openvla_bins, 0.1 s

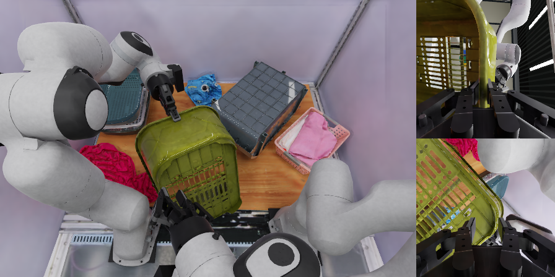R -79 129 501, -42 -39 82, -80 -27 -54, 34. L -94 -62 656, 43 76 -48, 0 -53 -84, 9. Camera 953, -1 -50 -86

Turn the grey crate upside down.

128 128 128 127 128 128 102 129 130 131 121 130 125 0
